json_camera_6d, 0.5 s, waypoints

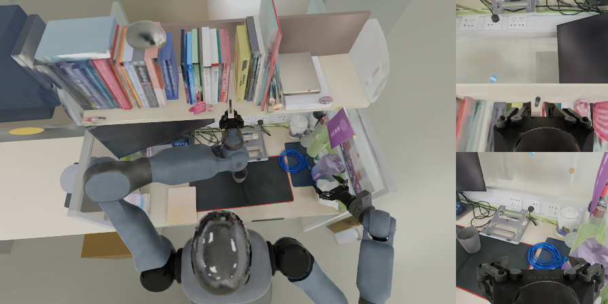R 429 128 1071, -34 -42 84, 90 -40 17, 103. L 12 -167 963, -2 -61 79, -100 4 0, 25. Camera 1305, -2 -43 -90
{"right": {"position": [0.429, 0.128, 1.071], "rotation": [-0.266, -0.816, -0.513, 0.900, -0.401, 0.170], "gripper": 0.103}, "left": {"position": [0.012, -0.167, 0.963], "rotation": [0.031, 0.790, 0.612, -0.999, 0.035, 0.004], "gripper": 0.025}}

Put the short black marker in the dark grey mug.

{"right": {"position": [0.429, 0.128, 1.071], "rotation": [-0.266, -0.816, -0.513, 0.900, -0.401, 0.170], "gripper": 0.103}, "left": {"position": [0.012, -0.169, 0.971], "rotation": [0.028, 0.791, 0.611, -1.000, 0.030, 0.007], "gripper": 0.000}}
